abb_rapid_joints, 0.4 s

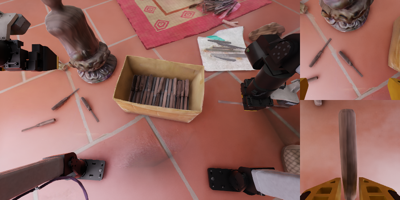R joints 4 88 72 -77 15 101, 254 -322 142, -3 -26 -97, -99 11 0, 16. L joints 12 78 97 -83 6 10, 278 346 301, 45 -1 -89, 2 -100 2, 93. Camera 57 1 559, 42 6 -90, 6 -100 -4
T_ROB_R: MoveAbsJ [4.0,88.4,72.4,-77.1,14.5,100.8], vmax, fine, tool0;
T_ROB_R: g_MoveTo 15.7;
T_ROB_L: MoveAbsJ [12.4,77.9,96.9,-82.9,6.1,10.1], vmax, fine, tool0;
T_ROB_L: g_MoveTo 93.0;

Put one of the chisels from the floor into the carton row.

T_ROB_R: MoveAbsJ [13.9,86.7,88.5,-90.4,18.2,87.1], vmax, fine, tool0;
T_ROB_R: g_MoveTo 0.3;
